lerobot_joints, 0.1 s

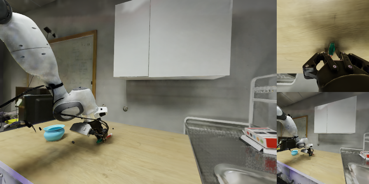R joints -1 3 -8 -151 24 178 -27, 518 -112 14, 42 -5 -91, 11 99 0, 42. Camera 26 -526 325, 94 34 -1, 34 -94 3
{"j1.pos": -0.7, "j2.pos": 3.2, "j3.pos": -8.1, "j4.pos": -150.6, "j5.pos": 23.8, "j6.pos": 178.3, "j7.pos": -26.7, "grip.pos": 48}

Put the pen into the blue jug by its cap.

{"j1.pos": -0.8, "j2.pos": 3.2, "j3.pos": -8.0, "j4.pos": -150.6, "j5.pos": 23.8, "j6.pos": 178.3, "j7.pos": -26.7, "grip.pos": 47}
